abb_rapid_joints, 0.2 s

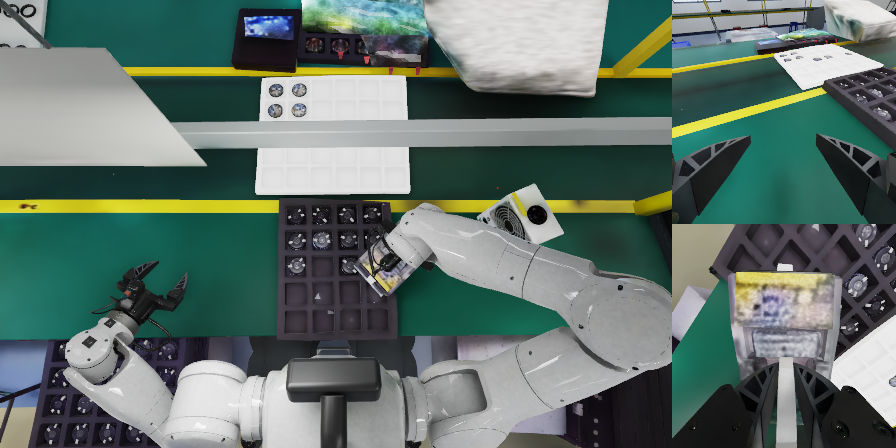R joints -124 52 122 -129 32 17 56, 308 -173 210, 7 -6 -100, 72 69 1, 14. L joints 122 -79 -153 -120 3 28 -82, 255 424 145, 75 -28 -59, -36 -93 -2, 90. Camera 154 -1 1113, 23 0 -97, 0 -100 0
T_ROB_R: MoveAbsJ [-124.3,52.0,121.8,-129.0,32.3,16.5,55.8], vmax, fine, tool0;
T_ROB_R: g_MoveTo 14.3;
T_ROB_L: MoveAbsJ [121.7,-79.2,-153.3,-119.9,2.7,28.4,-82.3], vmax, fine, tool0;
T_ROB_L: g_MoveTo 89.8;

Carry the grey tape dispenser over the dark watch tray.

T_ROB_R: MoveAbsJ [-126.0,54.0,124.0,-128.2,33.0,16.1,55.1], vmax, fine, tool0;
T_ROB_R: g_MoveTo 0.0;
